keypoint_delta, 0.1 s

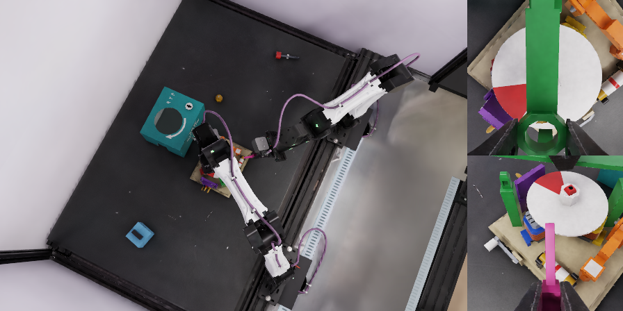R 80 1241 281, -78 57 -25, -31 -1 95, 9. L -50 1231 253, -4 99 9, 95 1 31, 28. Camera 1369, 0 98 22, 100 0 0

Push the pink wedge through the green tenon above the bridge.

R500500500497500509503500491 L500516500479501484532502501
